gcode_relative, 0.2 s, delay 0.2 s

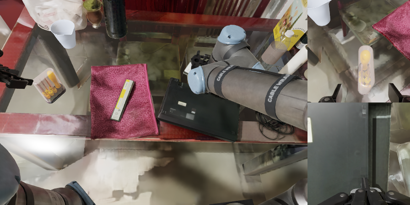R 520 -305 52, -1 0 -100, 92 -39 -1, 0. L 537 393 183, 45 -36 -82, -63 -78 -1, 70. Camera 67 14 762, 50 -10 -86, -11 -99 6

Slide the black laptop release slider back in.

T1 G91 G1 X-3.5 Y-7.7 Z0.2 A0.0 B0.0 C0.0 S0.4
T2 G91 G1 X0.0 Y0.0 Z0.0 A0.0 B0.0 C0.0 S69.5
